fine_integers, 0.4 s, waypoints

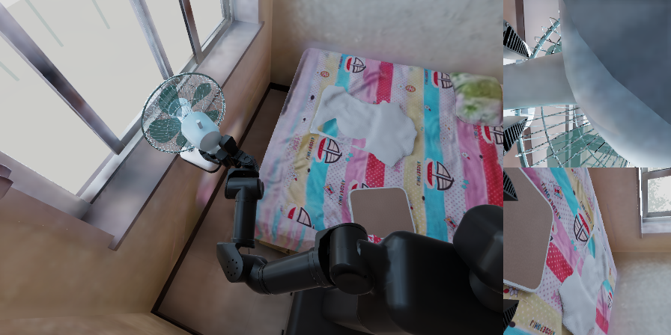R 314 -219 196, 75 61 -26, 63 -78 -1, 94. L 325 783 387, 30 94 -18, 95 -28 10, 63. Camera -152 385 1164, 47 20 -86, 32 -95 -4
31400,-21933,19599,-20891,-7346,-15944,9440,32462,78305,38689,-15408,-12556,-13894,6303

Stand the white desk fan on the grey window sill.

31410,-21939,19613,-20891,-7353,-15949,9423,20340,89732,40217,-13871,-13370,-12628,2263
